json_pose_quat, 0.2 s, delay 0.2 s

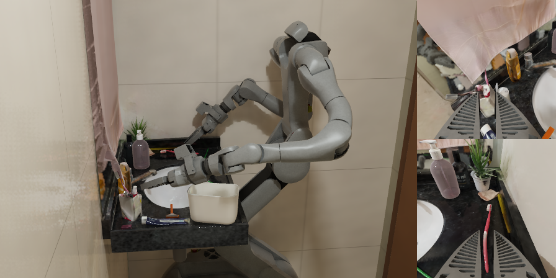R 418 -289 56, 71 -5 -71, -7 -100 -1, 24. L 594 313 128, 82 -38 -42, -53 -78 -32, 32. Camera 534 1786 836, -10 -93 -34, -99 10 0
{"right": {"position": [0.418, -0.289, 0.056], "rotation": [0.011, 0.923, -0.034, 0.383], "gripper": 0.024}, "left": {"position": [0.594, 0.313, 0.128], "rotation": [0.019, 0.777, -0.330, 0.536], "gripper": 0.032}}

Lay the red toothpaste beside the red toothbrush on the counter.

{"right": {"position": [0.416, -0.288, 0.065], "rotation": [0.011, 0.923, -0.033, 0.382], "gripper": 0.026}, "left": {"gripper": 0.034}}
